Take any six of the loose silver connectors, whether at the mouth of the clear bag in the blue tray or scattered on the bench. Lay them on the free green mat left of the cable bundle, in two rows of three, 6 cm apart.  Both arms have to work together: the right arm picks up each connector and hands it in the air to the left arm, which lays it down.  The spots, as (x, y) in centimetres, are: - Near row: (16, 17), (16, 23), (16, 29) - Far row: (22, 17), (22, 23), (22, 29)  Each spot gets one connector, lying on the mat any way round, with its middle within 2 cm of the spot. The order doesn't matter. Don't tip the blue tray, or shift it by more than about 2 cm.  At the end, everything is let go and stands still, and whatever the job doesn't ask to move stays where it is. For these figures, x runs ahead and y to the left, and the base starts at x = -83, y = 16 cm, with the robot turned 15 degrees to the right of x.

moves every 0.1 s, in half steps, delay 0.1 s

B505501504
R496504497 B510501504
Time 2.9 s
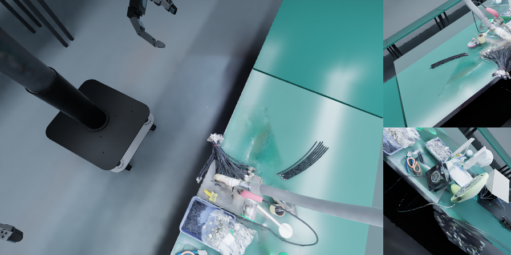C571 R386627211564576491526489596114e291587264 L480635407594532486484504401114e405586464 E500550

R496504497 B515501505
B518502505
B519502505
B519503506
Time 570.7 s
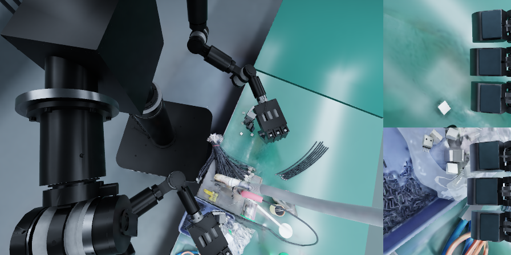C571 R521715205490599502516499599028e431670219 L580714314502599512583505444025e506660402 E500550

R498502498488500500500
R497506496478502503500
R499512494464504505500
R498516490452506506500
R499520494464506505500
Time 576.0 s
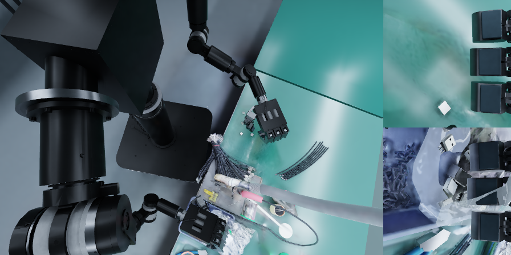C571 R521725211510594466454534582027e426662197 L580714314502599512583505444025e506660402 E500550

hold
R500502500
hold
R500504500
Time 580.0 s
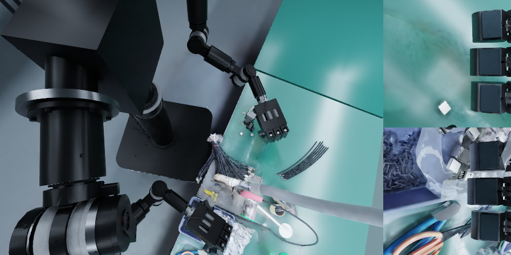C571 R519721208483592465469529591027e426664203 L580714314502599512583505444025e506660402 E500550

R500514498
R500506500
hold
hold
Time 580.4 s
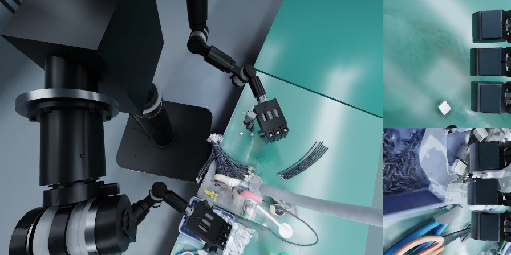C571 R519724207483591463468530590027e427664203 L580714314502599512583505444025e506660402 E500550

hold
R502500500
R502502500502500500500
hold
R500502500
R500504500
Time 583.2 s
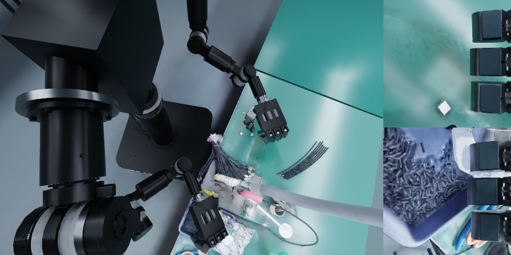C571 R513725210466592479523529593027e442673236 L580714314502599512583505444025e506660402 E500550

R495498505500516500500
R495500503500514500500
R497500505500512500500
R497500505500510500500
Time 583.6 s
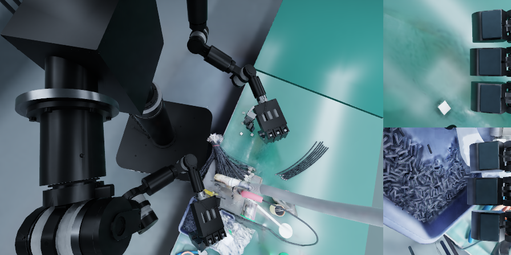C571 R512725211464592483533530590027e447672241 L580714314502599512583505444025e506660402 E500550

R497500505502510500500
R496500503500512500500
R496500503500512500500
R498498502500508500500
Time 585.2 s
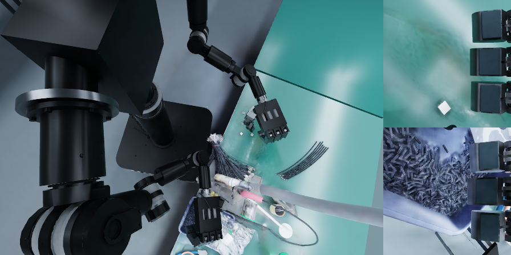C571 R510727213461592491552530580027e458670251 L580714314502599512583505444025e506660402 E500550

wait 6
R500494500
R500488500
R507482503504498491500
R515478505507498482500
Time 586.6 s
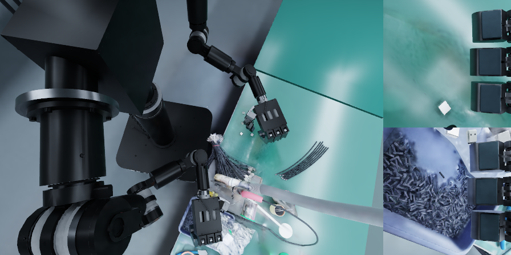C571 R517722216488599502554505584027e451672246 L580714314502599512583505444025e506660402 E500550

R509496502506498489500
hold
hold
hold
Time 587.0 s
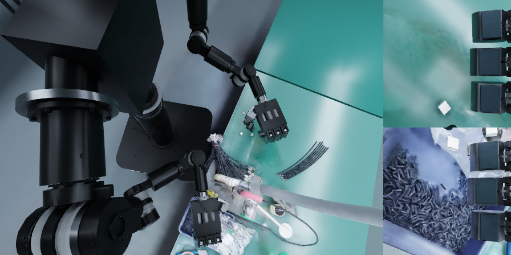C571 R518721216493600505553499585027e449672244 L580714314502599512583505444025e506660402 E500550

R502500491489494498500
R505500485479488496500
R509502474465480497500
R513502463454474495500
R508508472465480497500
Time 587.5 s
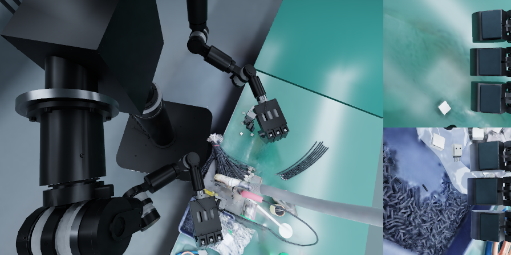C571 R520722212497599484543515589027e448672243 L580714314502599512583505444025e506660402 E500550

R507516482477488499500
R504518491489494498500
R500518498
R500514500
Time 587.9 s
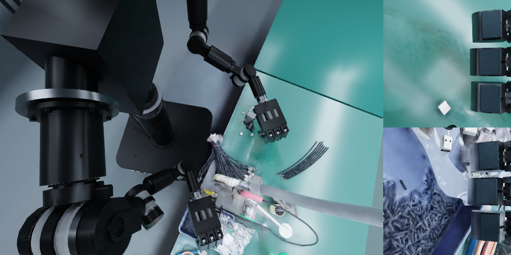C571 R520725208501595469536528589027e450672243 L580714314502599512583505444025e506660402 E500550

R500508500
hold
hold
hold
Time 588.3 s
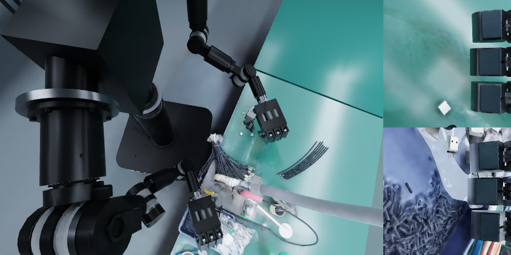C571 R521727208501595470536528589027e451672245 L580714314502599512583505444025e506660402 E500550

hold
R496502501501506504500
R492502502504512507500
R493500504506510507500
R492500502505510505500
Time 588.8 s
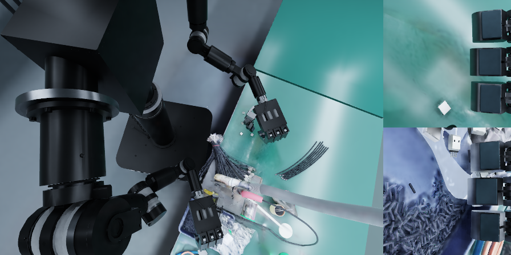C571 R520727208496596471539528588027e453672246 L580714314502599512583505444025e506660402 E500550

R494502501505510503500
R496502501502508502500
R494500501502508502500
R494500501503508504500
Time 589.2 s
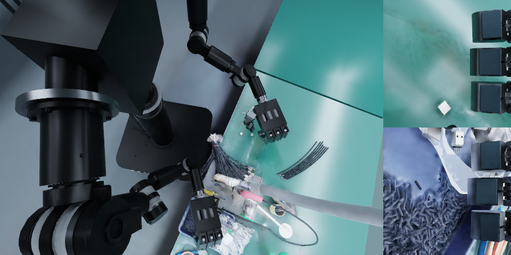C571 R519727208493596474545526586027e454671248 L580714314502599512583505444025e506660402 E500550

R494500501503506504500
R496500501502506502500
R496500501502506502500
R496500501504506501500
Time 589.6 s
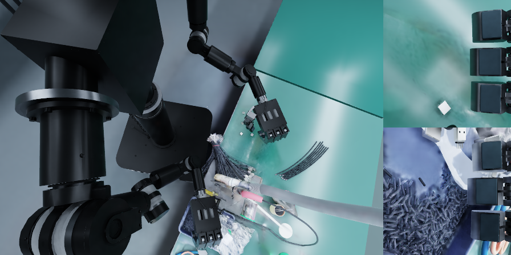C571 R518727209490597477548525584027e456671249 L580714314502599512583505444025e506660402 E500550

R494502501504506499500
R494502501502506500500
hold
R498500500502504502500
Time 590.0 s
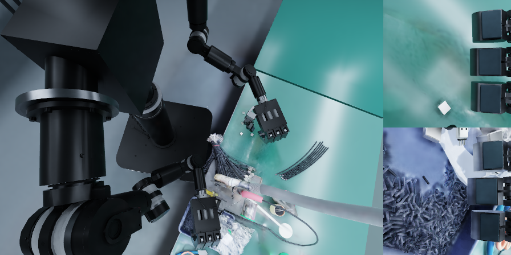C571 R517727209489597479552523582027e457671249 L580714314502599512583505444025e506660402 E500550

R496500501504506501500
R494500501504506499500
R494502501502506500500
hold
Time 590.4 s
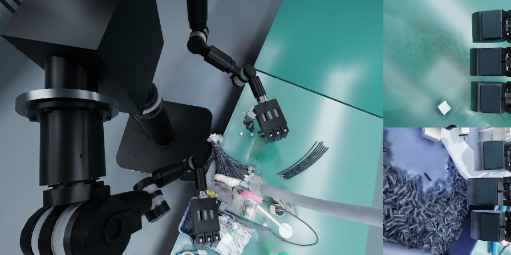C571 R516728209487598482555522580027e457670250 L580714314502599512583505444025e506660402 E500550

hold
hold
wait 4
R500496500
R502494500
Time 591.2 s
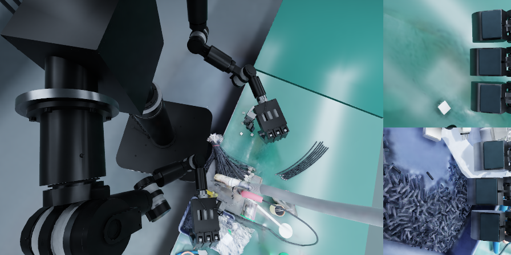C571 R516727209487598482556522580027e458670250 L580714314502599512583505444025e506660402 E500550

R502486500502500500500
R502478502
R499484513517502494500
R497490523531502490500
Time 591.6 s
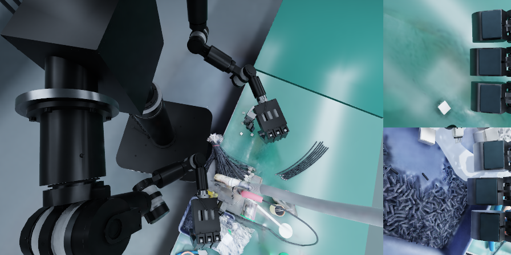C571 R516724210488598486556518581027e456671248 L580714314502599512583505444025e506660402 E500550

R496496519529502490500
R495500515523500493500
R498500509512500498500
hold
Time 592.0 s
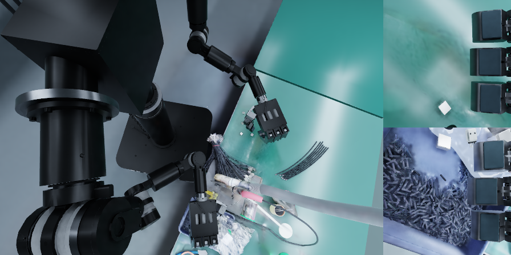C571 R515723214494600505557500582027e450672244 L580714314502599512583505444025e506660402 E500550

hold
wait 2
R502500498494494501500
R503500493488486502500
R508498488478474503500
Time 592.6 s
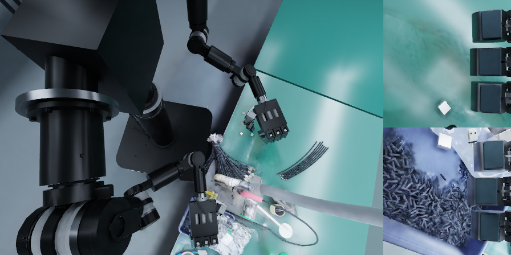C571 R516723214493600502555502584027e449672243 L580714314502599512583505444025e506660402 E500550

R510498481470466504500
R510498481467464507500
R510498481467464507500
R509502484475472505500
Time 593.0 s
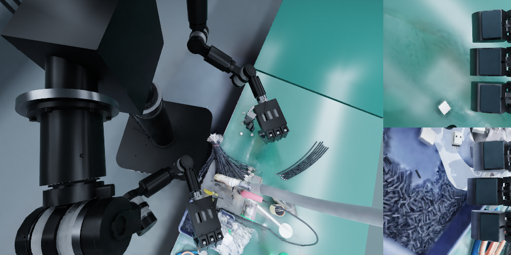C571 R518723210492597478532523592027e444673238 L580714314502599512583505444025e506660402 E500550

R506508489480478504500
R503512495490488502500
R500514498
R500510498
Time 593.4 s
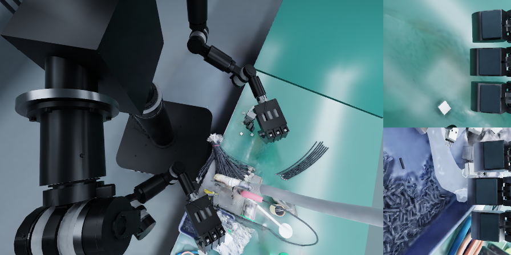C571 R518726208493594466520535592027e442673235 L580714314502599512583505444025e506660402 E500550

R500506500
hold
hold
hold
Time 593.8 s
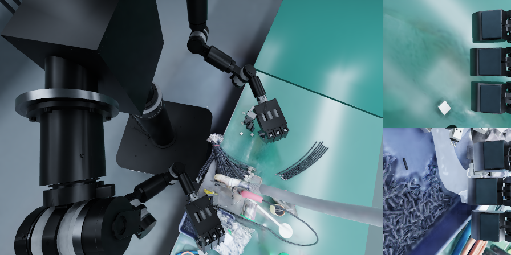C571 R518726208493594466520535592027e443673236 L580714314502599512583505444025e506660402 E500550

hold
R498500502
R496500503
hold
R496500501498502502500
R494500501
R494500501500502500500
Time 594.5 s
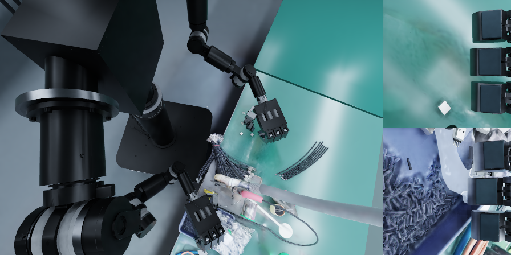C571 R518727209492594466520535592027e443673236 L580714314502599512583505444025e506660402 E500550

R496500499
R496500501500502500500
R494500501
R494500501500504500500
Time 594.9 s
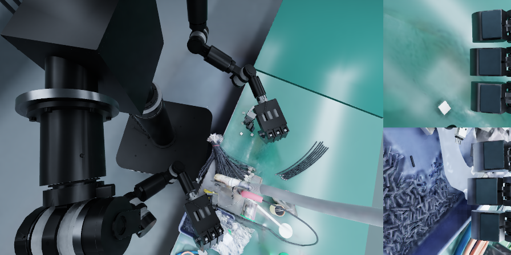C571 R517727209492594466521535591027e443673237 L580714314502599512583505444025e506660402 E500550

R494500499
hold
hold
hold
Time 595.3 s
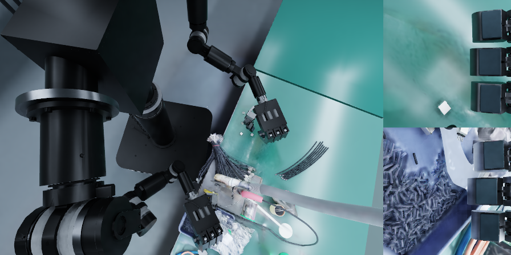C571 R516727209491594466522535591027e443673237 L580714314502599512583505444025e506660402 E500550

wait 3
R502496500
R502492500
R502482500
R502472502502502500500
R498474511518510496535
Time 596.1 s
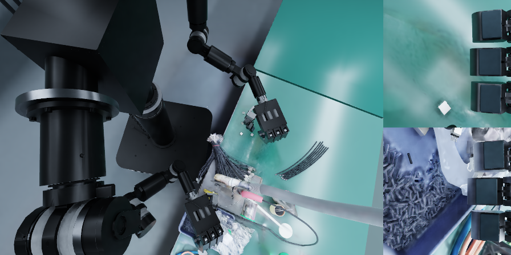C571 R517724209491594467523535591027e442673236 L580714314502599512583505444025e506660402 E500550

R492480518533518493535
R488486523542524493540
R489488525543528493539
R493492518529520494525
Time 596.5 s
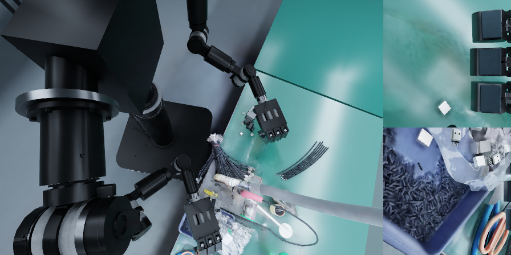C571 R515719213493600496540506591100e441672236 L580714314502599512583505444025e506660402 E500550

R496498511516510497510
R497506507508504500472
R498512502502500500471
R500516500500500500469
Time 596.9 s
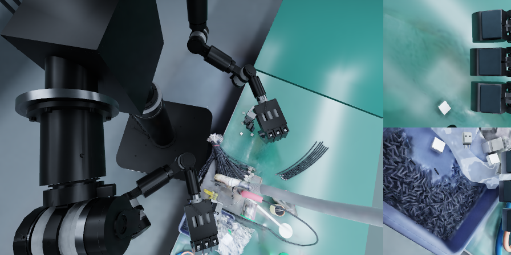C571 R514719215494600504544499590079e441672237 L580714314502599512583505444025e506660402 E500550

R500518498500500500465
R500514500500500500486
R500510500500500500482
R500506502
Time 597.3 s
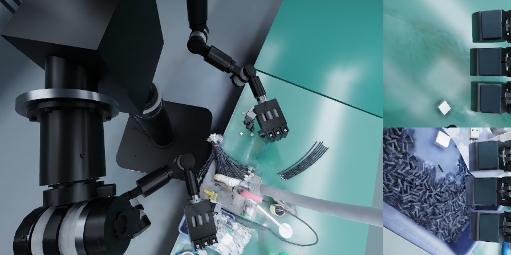C571 R514723214494600504544500590026e441672238 L580714314502599512583505444025e506660402 E500550

hold
hold
hold
R498506502501480504500
R496514503502458508500
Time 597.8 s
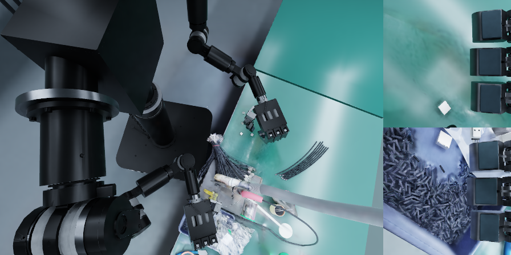C571 R514724215493600504541499591027e440672237 L580714314502599512583505444024e506660402 E500550

R496518499503474505500
R495518497504494501500
R500514500
R500510500502500500500
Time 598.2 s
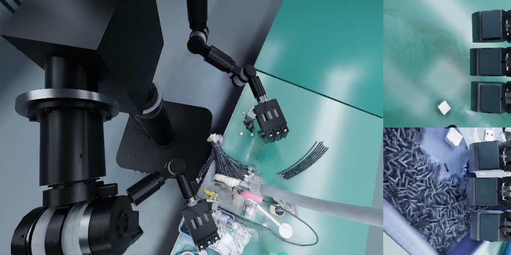C571 R514727215490599505527498596027e434672230 L580714314502599512583505444024e506660402 E500550

R500508500
R500506500
hold
hold
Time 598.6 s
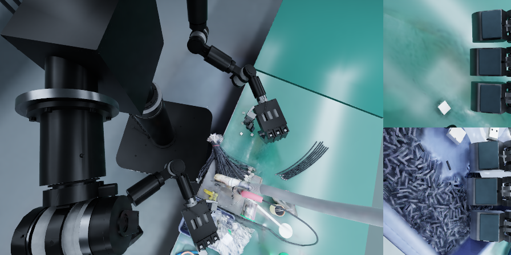C571 R513728215491599506527497596027e434672230 L580714314502599512583505444024e506660402 E500550

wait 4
R500500500500500500494
R500502500502502500494
R500504500
R500504500502500500500
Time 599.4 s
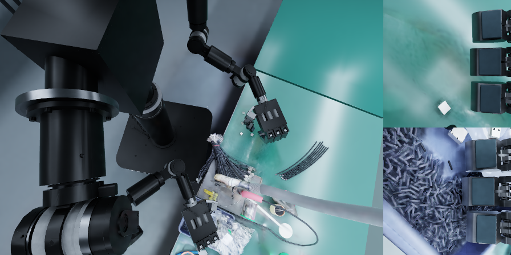C571 R513729215490599506528496596020e434672230 L580714314502599512583505444024e506660402 E500550

R500504502504500497500
R500506502505500497500
hold
hold
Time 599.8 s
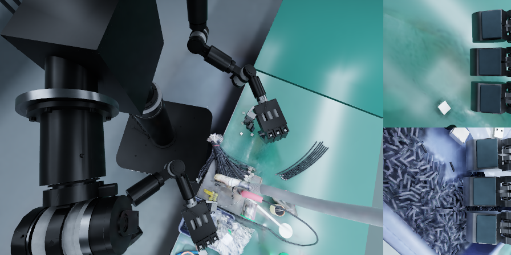C571 R514730215492599509528494596019e433671230 L580714314502599512583505444024e506660402 E500550

hold
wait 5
R500502500504500499493
R500504500506500499493
R500504500506500501500
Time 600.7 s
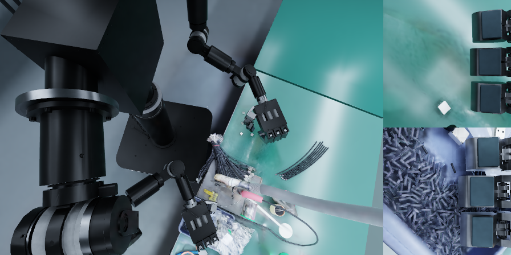C571 R514730216493599511528491596012e433671229 L580714314502599512583505444024e506660402 E500550

R500502502506500499500
R500502502508500498500
R500504500508500498500
R500504500
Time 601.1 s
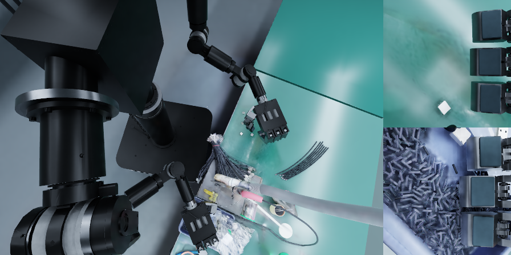C571 R514730216493599515527487595011e432671228 L580714314502599512583505444024e506660402 E500550

R500502502504500499500
hold
hold
hold
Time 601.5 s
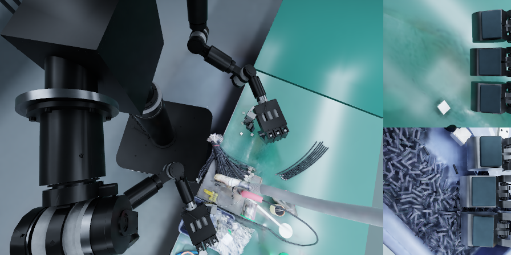C571 R514730216494598517527485595011e431671228 L580714314502599512583505444024e506660402 E500550

hold
R500498500500502500500
R498496500498502500500
R500492500496500501500
R500488500496500501500
R500484500
R500484502498500500500
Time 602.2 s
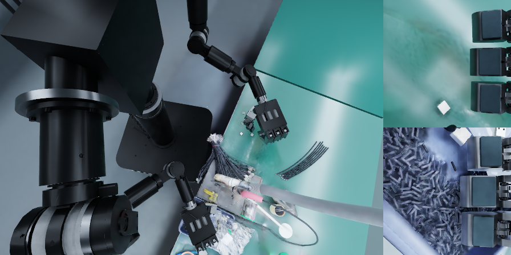C571 R513729216493599514528488595011e431671228 L580714314502599512583505444024e506660402 E500550

R502484502
R502484500
R500492500
hold
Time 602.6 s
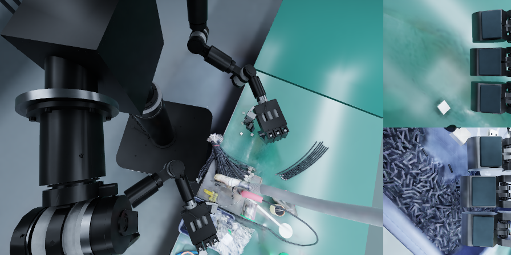C571 R513726216493599513528489595011e431671228 L580714314502599512583505444024e506660402 E500550

hold
hold
R502490500498500498500
R504482497496500499500
R502480498494500501500
